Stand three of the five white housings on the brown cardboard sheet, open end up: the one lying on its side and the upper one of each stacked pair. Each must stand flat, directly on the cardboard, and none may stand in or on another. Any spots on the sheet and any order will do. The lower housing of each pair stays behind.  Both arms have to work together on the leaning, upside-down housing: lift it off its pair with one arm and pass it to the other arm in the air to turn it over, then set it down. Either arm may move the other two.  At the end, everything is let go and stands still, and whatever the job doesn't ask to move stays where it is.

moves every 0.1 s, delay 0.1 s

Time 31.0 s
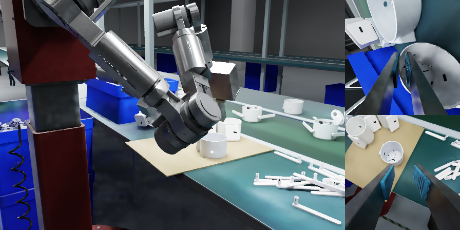C515 R530560466525587543583503444033e510537386 L488578573519564575453573450010e419537548

L506465491494504497491e504496504
L503476494496503498491e502498503
L501490498e501499501
L500498500
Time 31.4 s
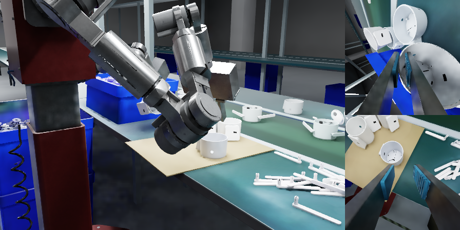C515 R530560466525587543583503444033e510537386 L490568571524568570454571447009e420536549

hold
hold
hold
L501500498498502501491e500500502
L505503492493503500491e501499504
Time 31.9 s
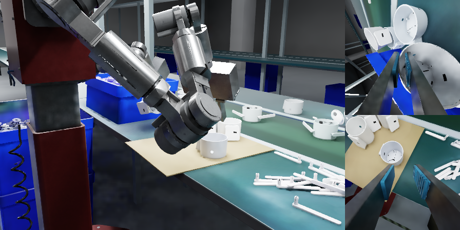C515 R530560466525587543583503444033e510537386 L490568570524569568453570446009e421536550

L510505483487505498491e502498507
L515503474482507496491e502497510
L517499465478509496491e503496512
L518493458476512495491e503495513
